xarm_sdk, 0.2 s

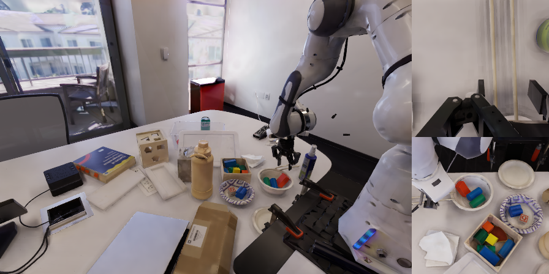R 377 -309 55, -14 -6 -99, -99 4 14, 55. Camera 38 530 647, 65 -59 -48, -66 -75 2
arm.set_servo_cartesian([377.1, -308.8, 55.1, 171.9, -3.8, -91.9])
arm.set_gripper_position(534)

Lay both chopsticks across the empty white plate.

arm.set_servo_cartesian([376.7, -309.7, 53.0, 172.0, -3.8, -91.8])
